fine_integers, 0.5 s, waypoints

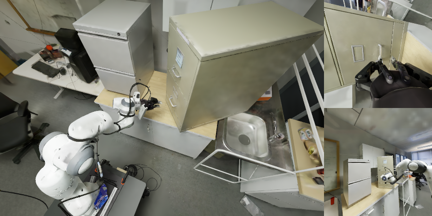R 716 -205 360, 59 -71 -39, -25 31 -92, 41. Camera 158 -443 1224, 51 21 -83, 38 -92 0
71568,-20523,36027,-7882,22112,-14563,4144

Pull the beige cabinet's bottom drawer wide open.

79074,-27233,33342,-8181,21393,-14918,4214
